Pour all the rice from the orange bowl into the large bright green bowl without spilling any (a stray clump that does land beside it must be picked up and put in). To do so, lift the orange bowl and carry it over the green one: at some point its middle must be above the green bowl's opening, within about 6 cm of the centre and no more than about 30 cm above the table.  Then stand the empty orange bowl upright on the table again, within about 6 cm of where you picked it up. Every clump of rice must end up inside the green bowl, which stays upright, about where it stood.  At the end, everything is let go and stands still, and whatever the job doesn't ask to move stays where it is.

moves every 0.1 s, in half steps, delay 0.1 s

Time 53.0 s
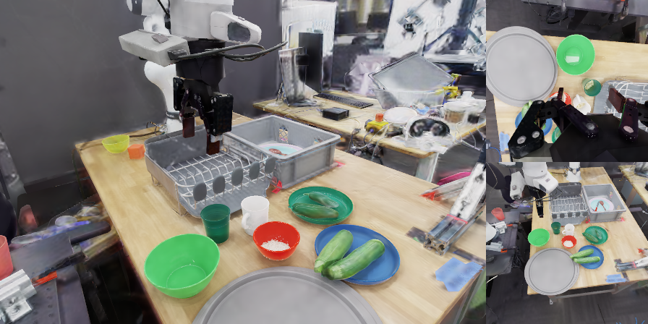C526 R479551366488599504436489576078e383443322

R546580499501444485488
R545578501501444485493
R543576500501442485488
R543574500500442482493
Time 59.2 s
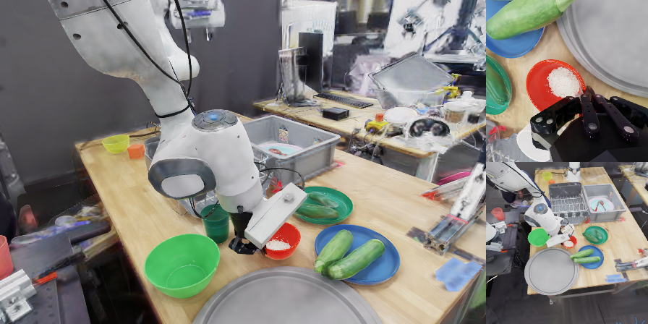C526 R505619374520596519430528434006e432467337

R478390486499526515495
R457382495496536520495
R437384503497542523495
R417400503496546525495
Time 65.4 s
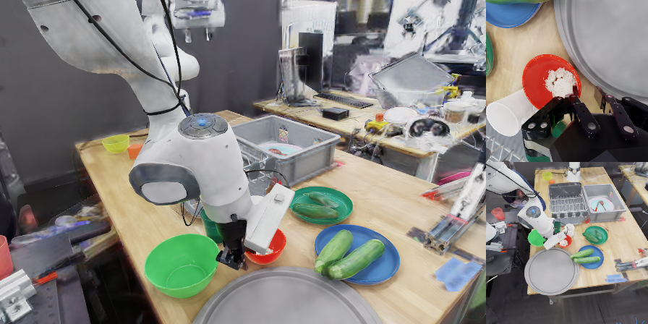C526 R496619368514596523451527417034e432465328

R517504507
R513502505
R511502506
R507504504
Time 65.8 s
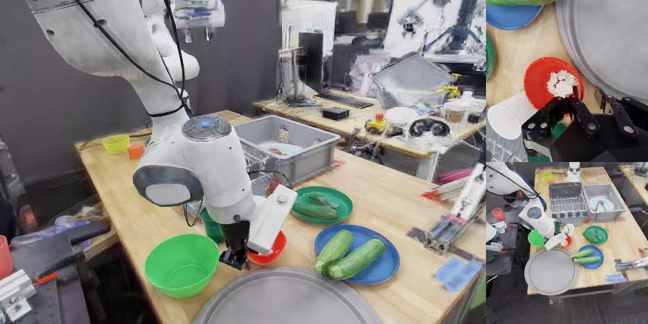C526 R498619369515596523451527417034e433466328

R503504504502502501466
R501504503502502501466
R499504502502500501468
R500502500500500500478
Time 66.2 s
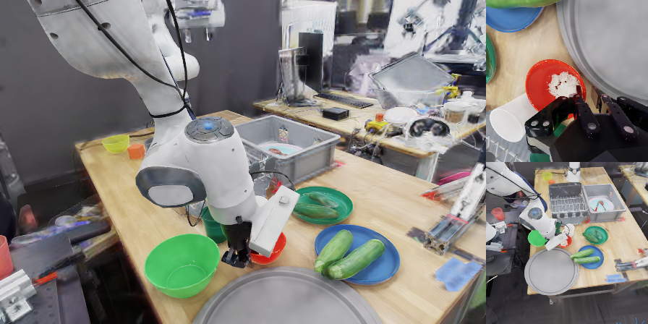C526 R498620369514596524450528418019e434466328

R500500500500500500486
R500498500500500500495e499500493
R498468490500500500495
R499438481499502502495
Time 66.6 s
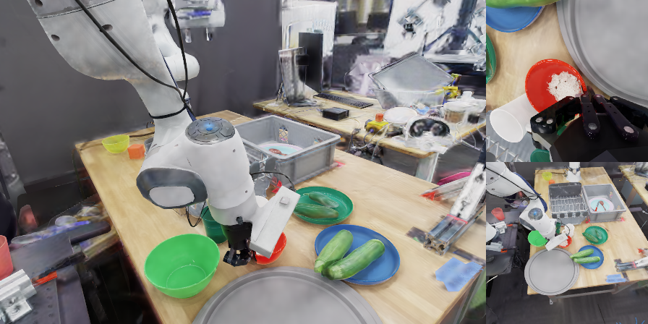C526 R499620369514596524450528418006e434466327

R484414478496516507495
R469396481492530514495e396418517
R449392489490540519495e381414532
R435396490487546520495
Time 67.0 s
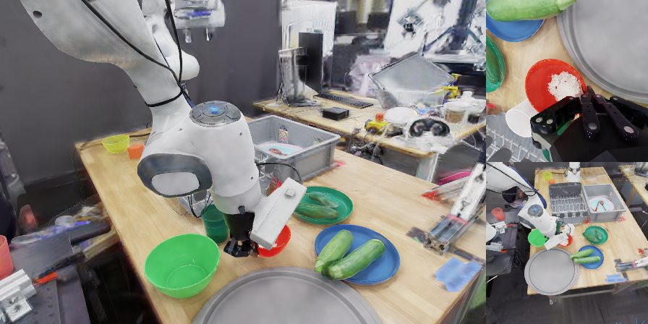C526 R499612368512596524441526424006e428461326

R423408491487550520495
R419418495487550520495
R412428494489552521495
R412434494489552521495
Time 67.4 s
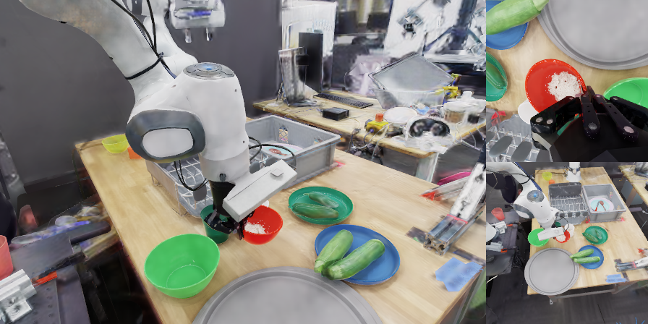C526 R491601369506598517422515439006e416453330

R408442494489552521495
R405446495489552521495
R401452495490552519495
R398454496490552519495
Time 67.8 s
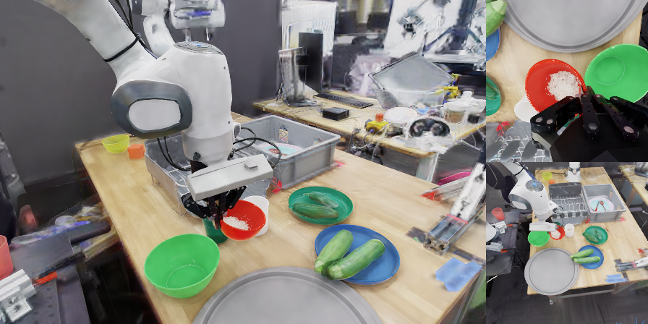C526 R480595371497599511408502462006e405448331

R396460495490550519495
R393462497490552519495
R391466501491552520495
R387468503494552520495
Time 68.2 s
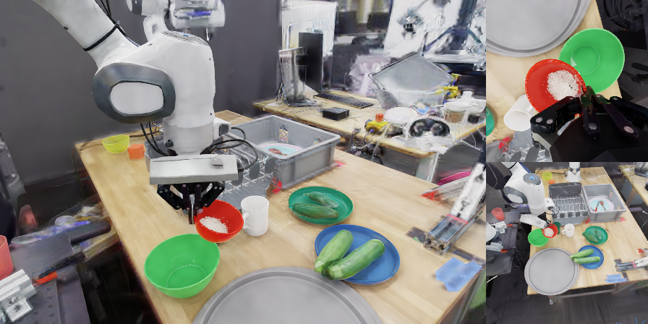C526 R467591370488599507401489487006e397446331

R415474502497538514495
R420476501496534512495
R427480502496534512495
R426482503498532512495
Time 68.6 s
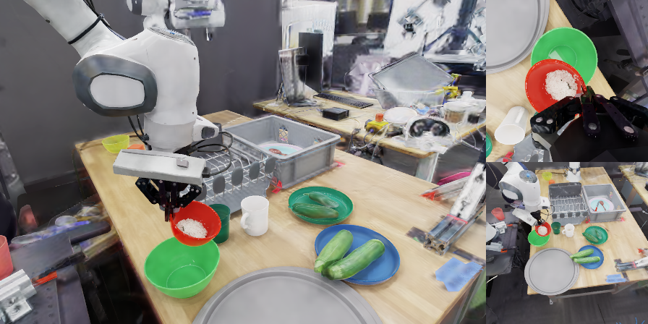C526 R456590370482598506402481507006e390444331

R441484505500524509495
R448484504499520506495
R452484504500520504495
R452486504500518504495
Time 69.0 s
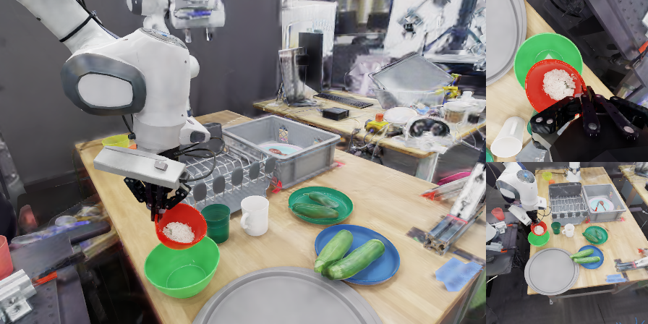C526 R450589370478597507405477519006e387443330

R455486503502516505495
R457486504502516505495
R460486503502514505495
R461486504500514504495
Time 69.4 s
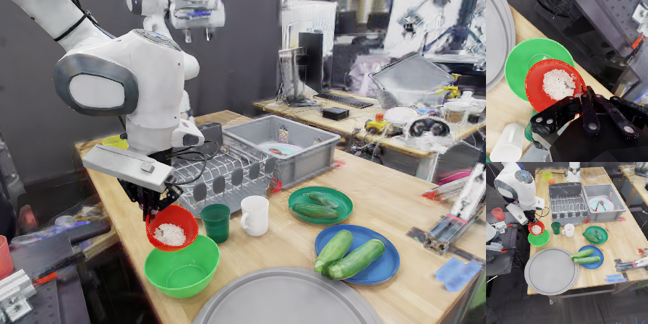C526 R446589370475597508407474527006e385443330

R463486505500512504495
R468486505501510503495
R474486506502506501495
R478486507
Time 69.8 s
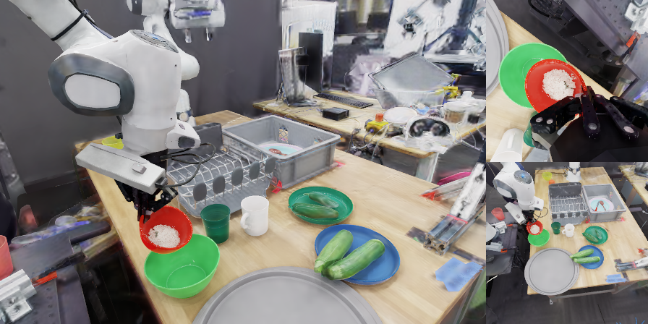C526 R443589370474596508409473531006e383443330

R479486505
R481488506
R479488505
R484488505
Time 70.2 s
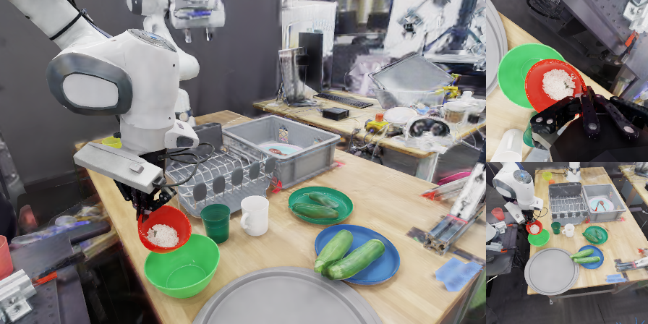C526 R442589370474596508409473532006e382443329

R487490502
R496494500
hold
hold
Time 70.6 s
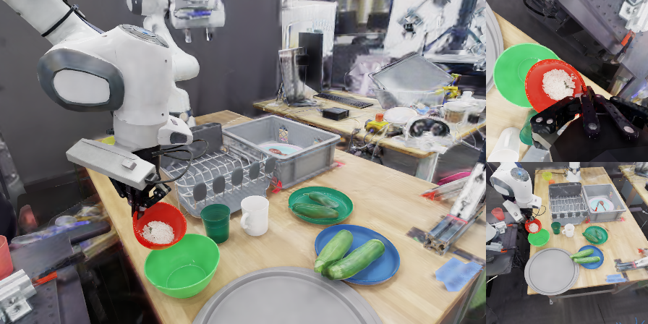C526 R440587371474596509409473532006e379443329

R503504499
R503504499
R503504499
R502504501
R502504501
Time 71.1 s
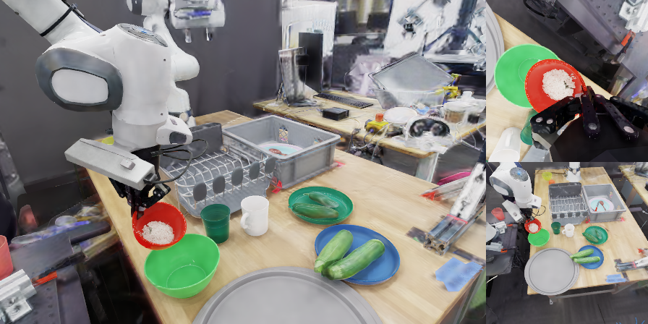C526 R441587371475596509409473533006e378443328

R501504503
R501504503
R501504503
R504502502
R504500502
R505500503
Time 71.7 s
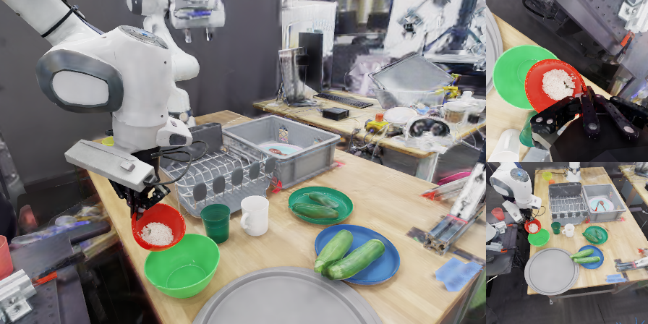C526 R440587370474596509410472533006e379443329

R505498503
R505498503
R504500502
hold
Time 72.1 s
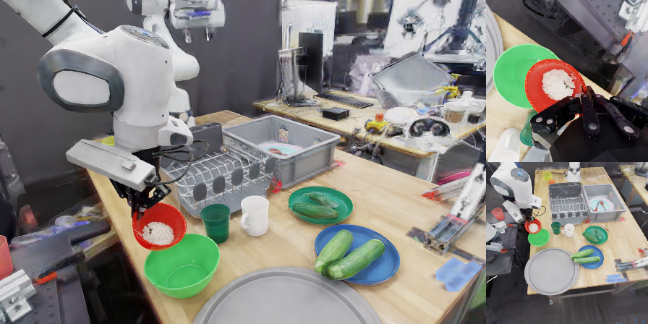C526 R441587371474596509410472533006e379443329

hold
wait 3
R504494497506500514495
R504488497512500529495
R506484497516500542495
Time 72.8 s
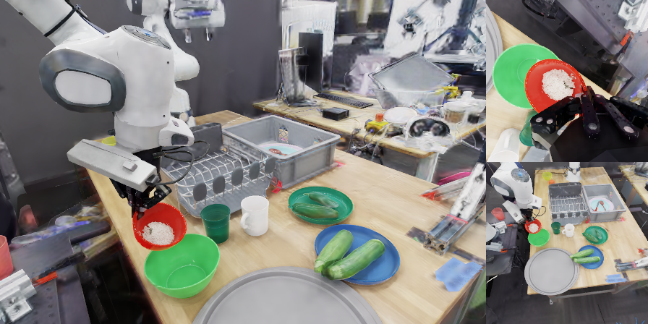C526 R440587371471595510410470532006e381443329

R513486498519502549495
R517490498520502552495
R518494500519502553495
R520496501519500553495
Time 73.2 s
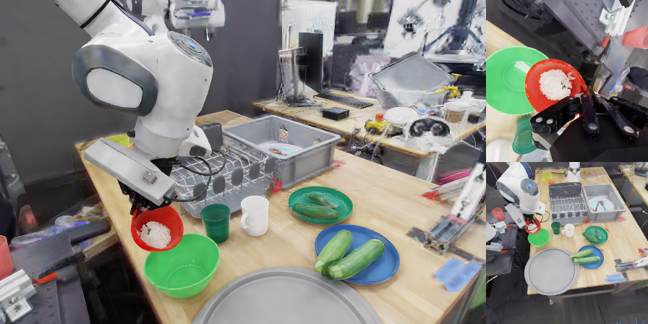C526 R441584369452586517419449529006e392444329

R521496502521500554495
R526494502521500554495
R529490502521500554495
R533484502522502552495
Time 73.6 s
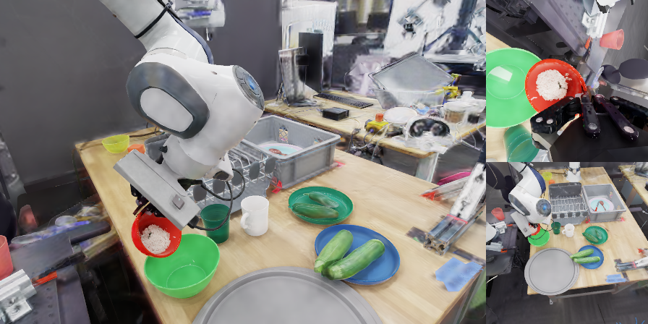C526 R443583368432570523435428524006e409450329

R536480501520502552495
R538478500519502549495
R541476499520500547495
R544478498519500544495
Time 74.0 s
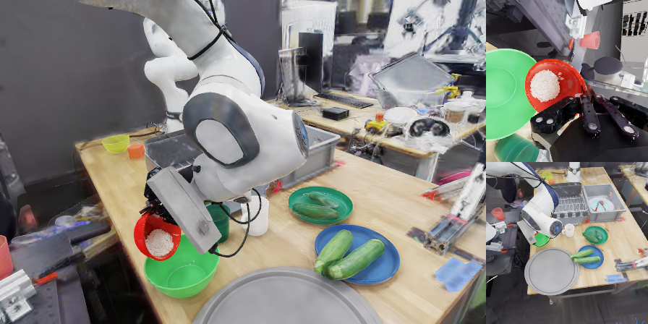C526 R447582366418549529454413518006e426459328

R544478498519500544495
R545480497518500543495
R545482497518502543495
R535484498514502533495
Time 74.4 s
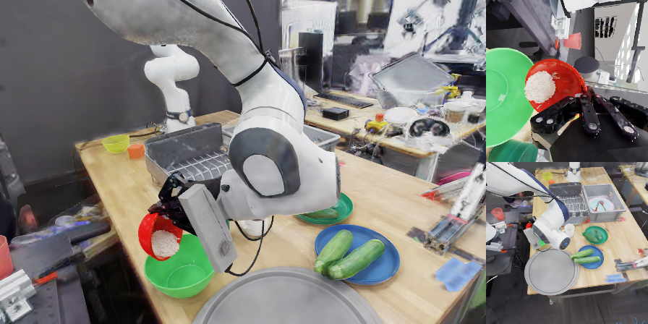C526 R452580365410530531472404511006e438471327

R534486500514502530495
R532482499512502529495
R531478501513500527495
R526480502509502521495
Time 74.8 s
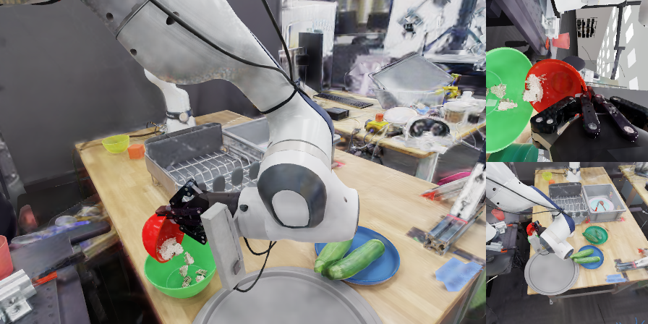C526 R455580364407515533486401505006e446481325

R526482502508502520495
R526480502507502522495
R529478502507502524495
R529480502507502524495
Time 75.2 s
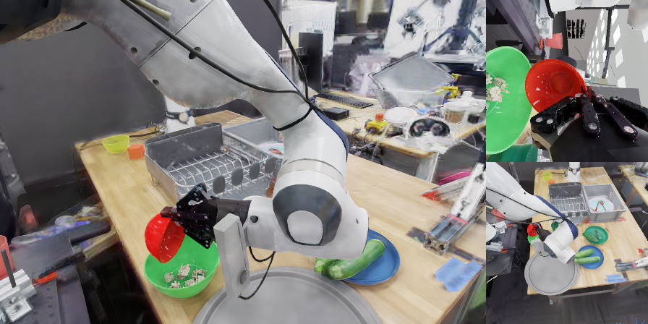C526 R458580363406506533494400502006e450488324

R524482502506502519495
R519482503504502514495
R515478506502502508495
R512474507502502505495
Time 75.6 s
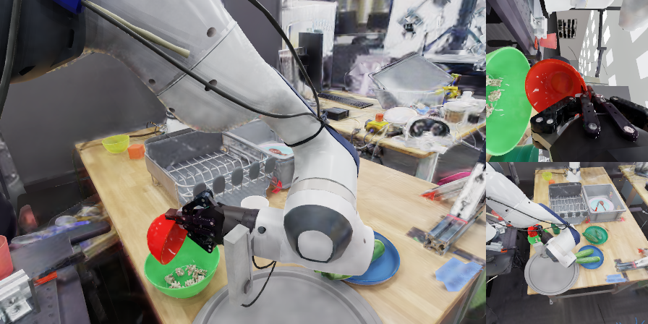C526 R459581362406499533501400500006e453495323

R511472508
R508476506
R505484503
R500492500
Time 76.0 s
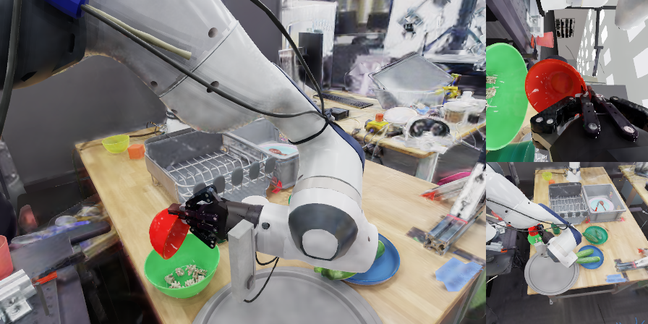C526 R461579363406497533503400499006e453495323

hold
R496500500
R495500502
R495502502
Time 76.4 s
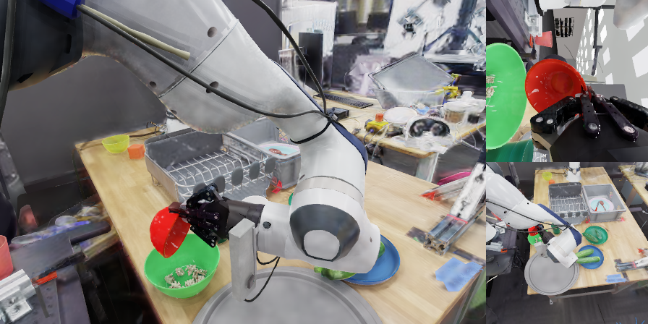C526 R461578363406496534503400499006e453495322

R495502502
R496502500
R496502500
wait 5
R496500500502494483495
R492498498505488469495
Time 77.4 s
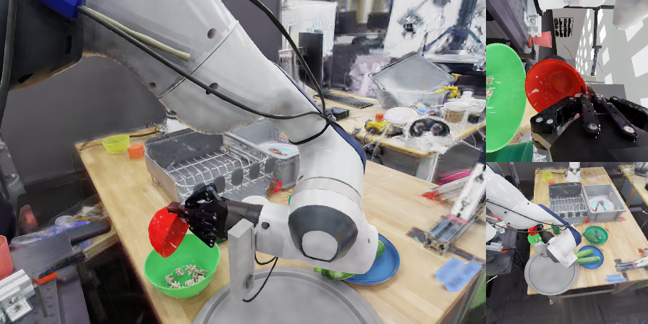C526 R461578363406496534504400499006e453494322

R490496497508482455495
R490492497510478447495
R496490495510476442495
R498494495510476442495
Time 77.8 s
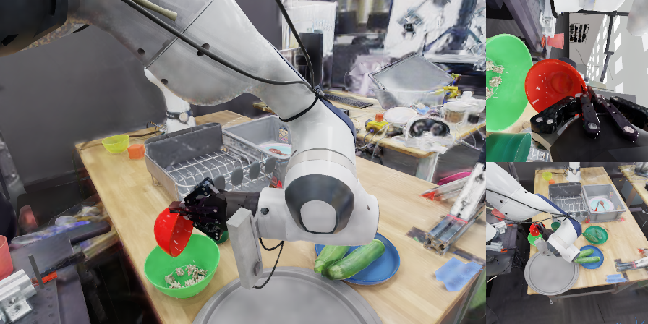C526 R461578364405512529486401495006e449487324

R505498491510476442495
R509504491510476442495
R516508491510476442495
R523510492509474444495
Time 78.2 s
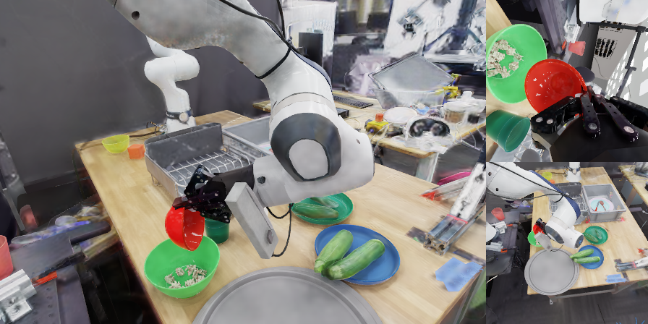C526 R464578365409536521461409488006e442475327

R529512493509474444495
R534514496509474444495
R539516496510474442495
R541516495510474442495
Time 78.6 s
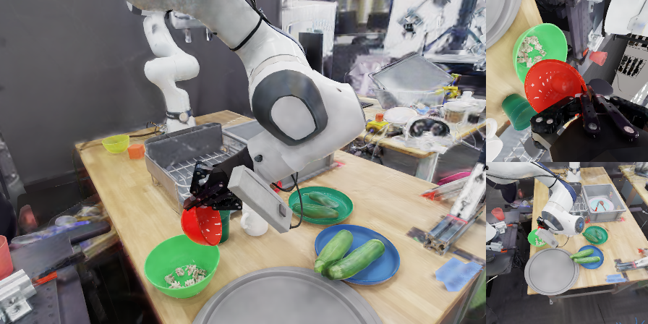C526 R469580366420558515440423480006e434467328

R545516492509472444495
R547516493509472444495
R551518493509472444495
R550520495509472444495
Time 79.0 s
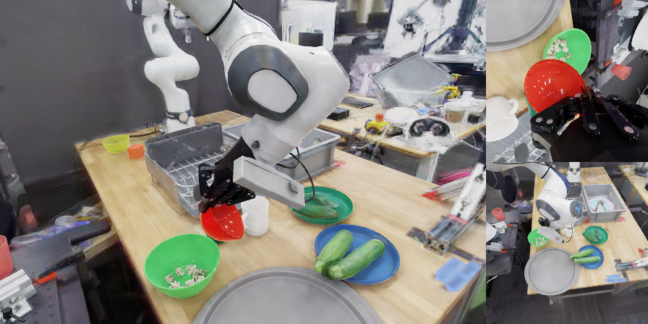C526 R476583367437577512424442470006e427460329

R553522494509472444495
R553524494509472444495
R552526496509472444495
R552526496508472443495
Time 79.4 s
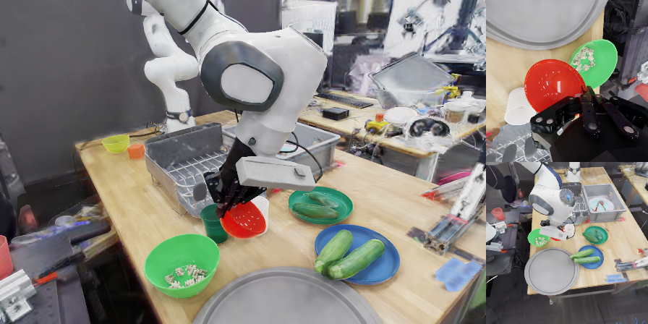C526 R485587368459590511415466460006e421456330

R549528497507472445495
R548528499507472445495
R548528499507472445495
R547530500507470445495
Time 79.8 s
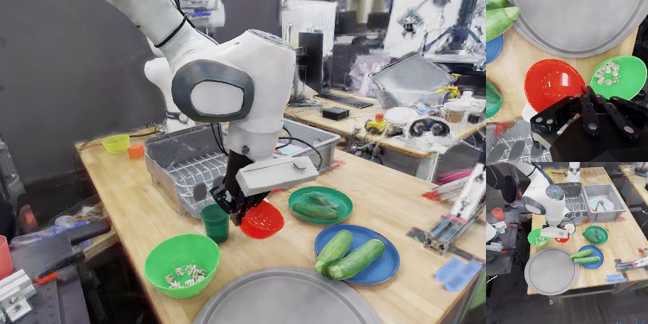C526 R493593368483598513413491451006e417454330

R546532502507470445495
R544534503507472445495
R544550510505474453495
R547568518505478462495
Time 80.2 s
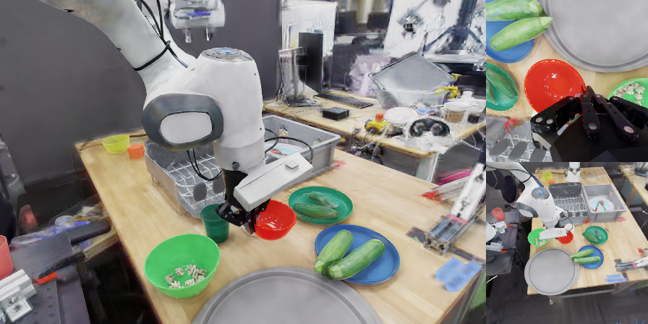C526 R499598368509598516420516443006e417454330

R540560519504484475495
R534572525501486485495
R531578530500488491495
R530582534501490494495
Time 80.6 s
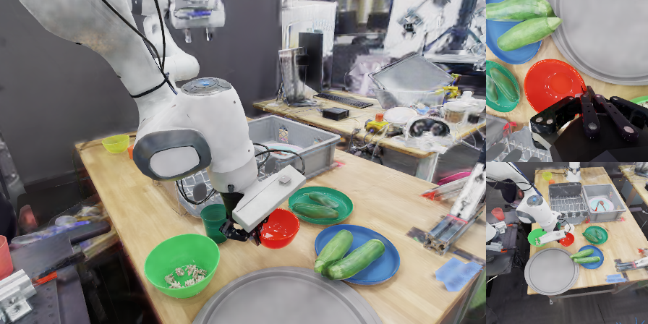C526 R502607369519597518424526440006e424459331

R530584537501492494495
R531570528499492493495
R530552520498492495495
R530532516498492495495
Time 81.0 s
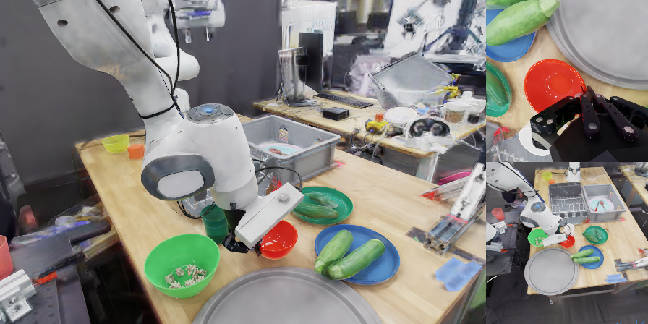C526 R502617372519597518425526439006e431465333

R530514512499492493495
R528506511499492493495
R525504509499492493495
R523504508498492495495
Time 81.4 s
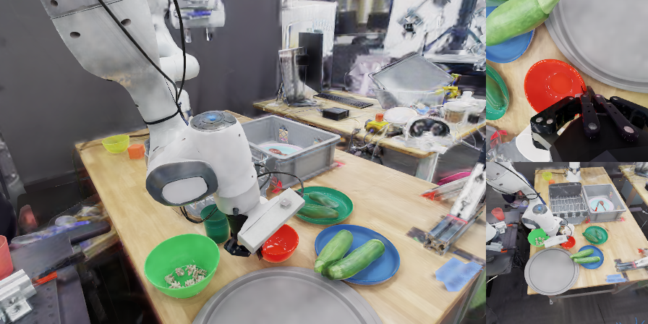C526 R502619372519597518425526439006e434467334

R523504508498492495495
R519506508498494495530
R512506507500496496530
R507506504499498497528
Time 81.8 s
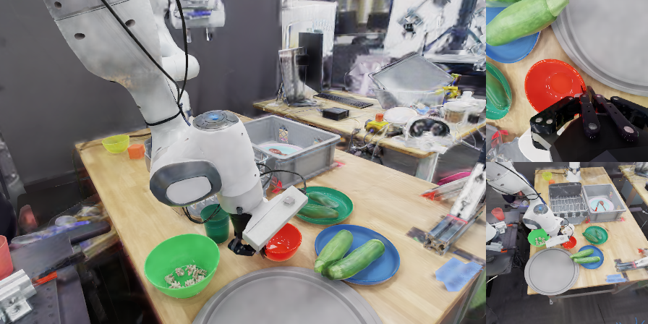C526 R505619373520596518427527437011e434468334

R502504501500498500519
R496474495500500500511
R490446490
R482408483
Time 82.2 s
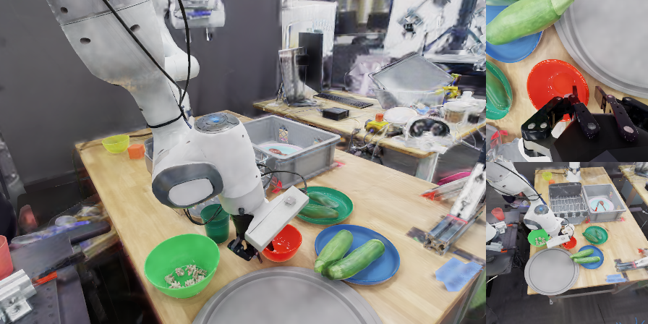C526 R506620374521596519428528437036e434468335

R473376479
R460352474500500504511
R452340472499500506511
R449336473499500506540
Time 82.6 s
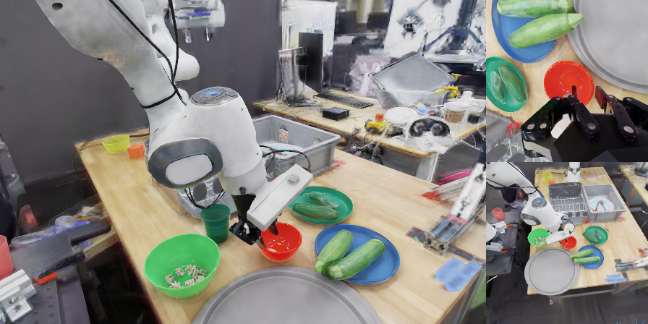C526 R508606373523595519429530437042e427461332

R446338474499502506540
R449384477499502506540
R451430481496502507532
R455472483496500507524
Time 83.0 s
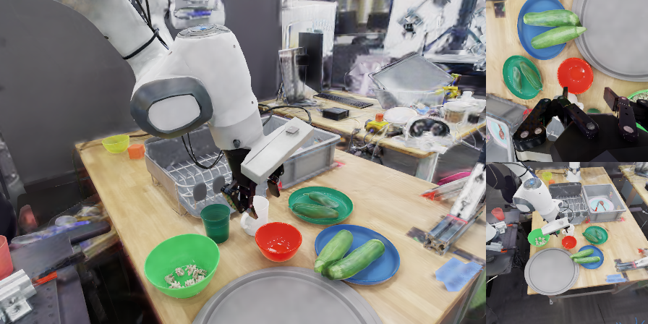C526 R507585372523595520429531437069e411450329

R460496486498502508515
R464504487501502507506
R470502488501502507500
R476496490
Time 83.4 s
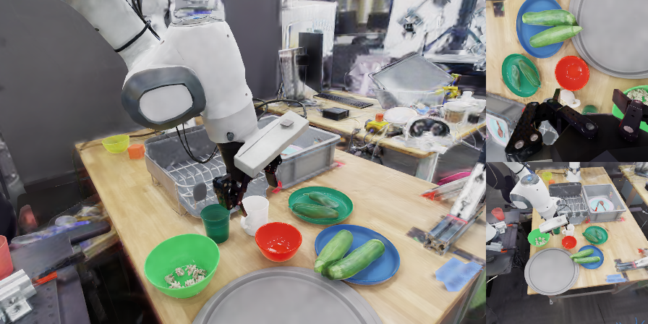C526 R504584371522596519428529436088e407449329

R483492493
R490490497
R496492500
hold
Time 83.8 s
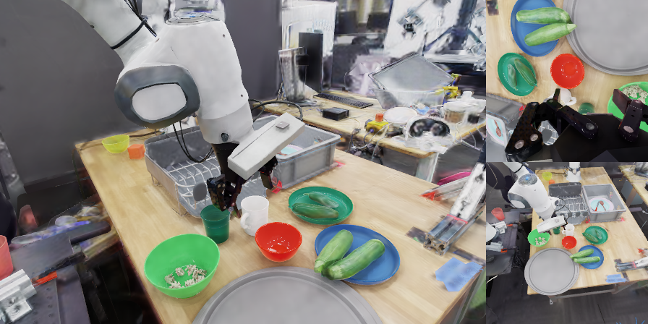C526 R501583370520596519428528437088e405448329

hold
R503504499
R503504499
R504504502
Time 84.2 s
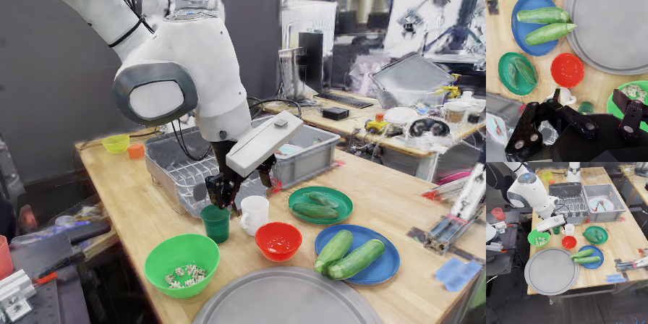C526 R501583369520596519428528437088e404448329

R504504502
R504504502
R504504502
R504504502
R504504502
R504504502
R504502502
R504502502
R505500503
R505500503
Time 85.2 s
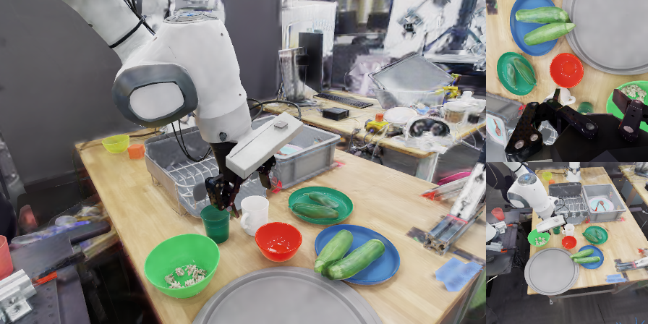C526 R501583369520596519428527437088e404448329

R505498503
R505498503
R504500502
hold
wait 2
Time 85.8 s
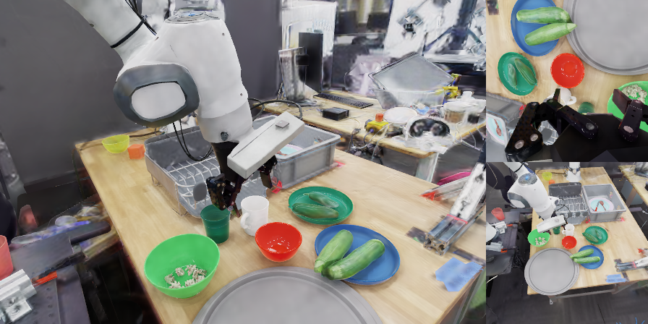C526 R501583370520596519428528437088e405448329

hold
hold
hold
hold
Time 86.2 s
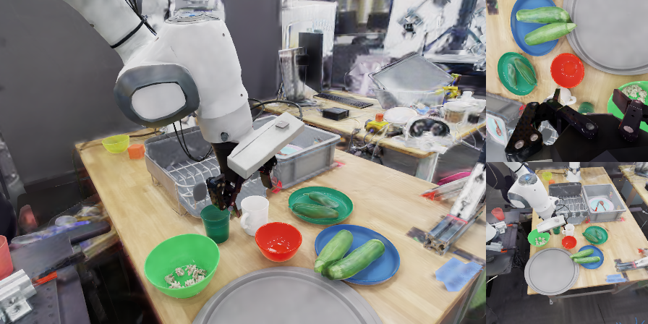C526 R501583370520596519428528437088e405448329

hold
hold
hold
hold
